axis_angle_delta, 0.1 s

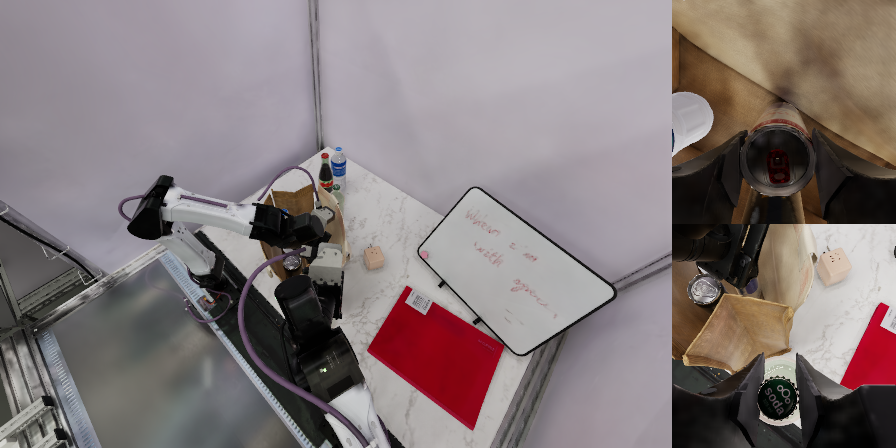R 163 -52 289, 70 51 -50, 59 -81 1, 24. L 276 120 123, 63 1 -77, 2 -100 1, 53. Camera -2 -240 858, 43 41 -80, 69 -72 0

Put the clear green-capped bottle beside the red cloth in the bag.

right position: -0.1 0.1 -0.1; rotation: -0.07 0.30 0.95 0.5; gripper: 0.0
left position: -0.2 0.1 -0.7; rotation: 0.32 0.95 -0.07 1.4; gripper: 1.2
